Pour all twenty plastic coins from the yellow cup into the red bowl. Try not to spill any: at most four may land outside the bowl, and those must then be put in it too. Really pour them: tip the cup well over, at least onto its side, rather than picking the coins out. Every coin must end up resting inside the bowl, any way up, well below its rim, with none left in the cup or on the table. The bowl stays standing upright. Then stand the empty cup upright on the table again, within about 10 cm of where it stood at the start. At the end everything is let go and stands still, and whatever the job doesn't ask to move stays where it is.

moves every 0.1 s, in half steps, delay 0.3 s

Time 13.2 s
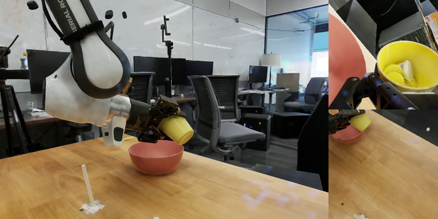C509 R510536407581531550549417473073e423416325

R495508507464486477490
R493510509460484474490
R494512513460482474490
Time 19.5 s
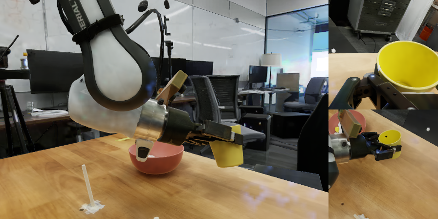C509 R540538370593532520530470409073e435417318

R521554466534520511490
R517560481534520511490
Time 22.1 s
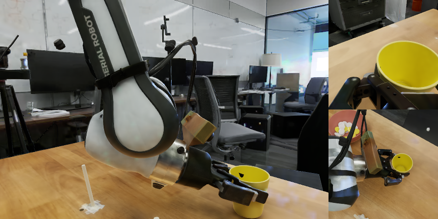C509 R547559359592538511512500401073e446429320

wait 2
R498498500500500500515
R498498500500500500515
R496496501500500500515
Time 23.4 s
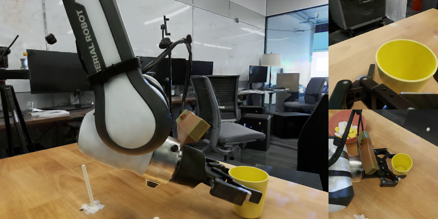C509 R542556359591539512513501401088e444425318

R463390483491500534500
R477424483493500523500
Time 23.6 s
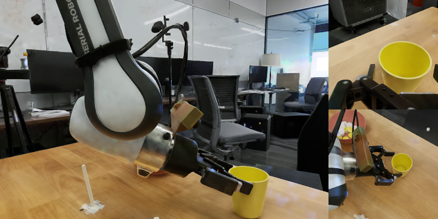C509 R537550359589545512513502401088e440419315

R487458484494500515500
R492490487495500509500
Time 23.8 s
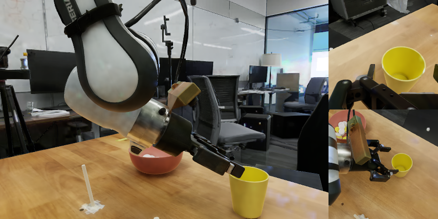C509 R534542359585552511512502401088e435412310

R495508491495500507500
R497510494495500505500
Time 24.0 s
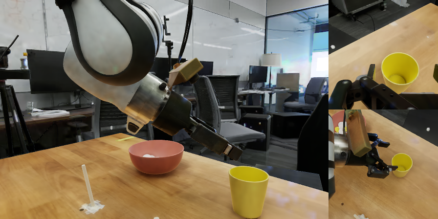C509 R533536358583555511512502401088e433408306

R500506498495500505500
R502504500
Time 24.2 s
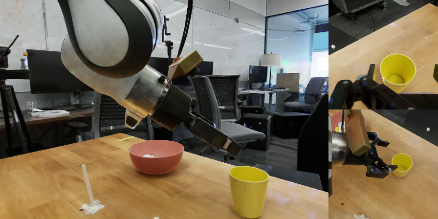C509 R533536357582555511512502401088e432408305

R504502501
R507500503
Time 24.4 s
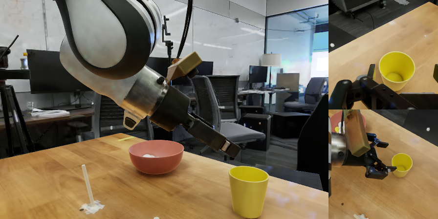C509 R532536357582556510512501401088e432408305

R507498505
R505500505
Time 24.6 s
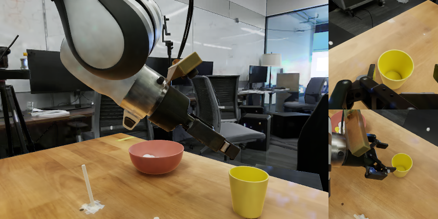C509 R532537356581557510512500401088e432408305

R503502506
R501502504
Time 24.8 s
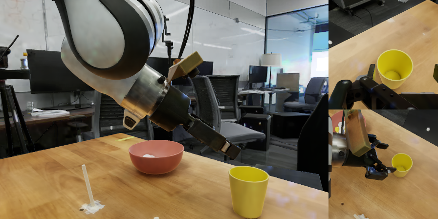C509 R532536356581558510512500401088e432408305

R500504502
R500504502
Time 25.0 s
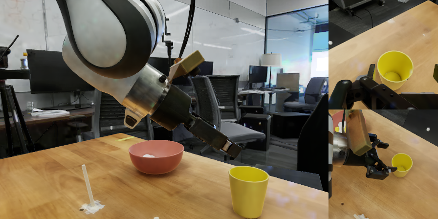C509 R533536356581557510512500401088e432408305

R502504500
hold
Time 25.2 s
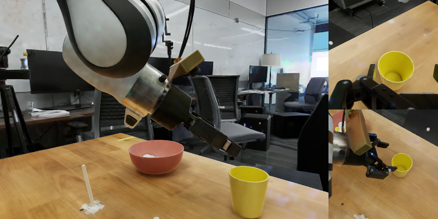C509 R532536357581557510512500401088e432408305

hold
hold
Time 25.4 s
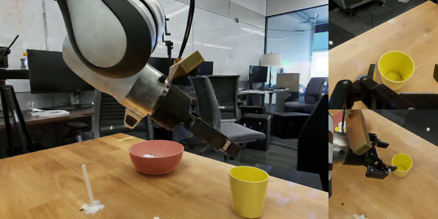C509 R533536357581558510512500401088e432408305

hold
hold
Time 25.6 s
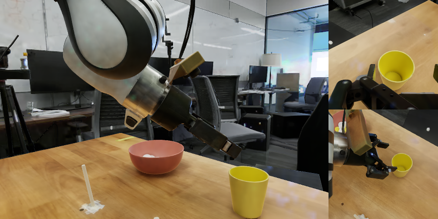C509 R533537357581558510512499401088e432408305

hold
hold
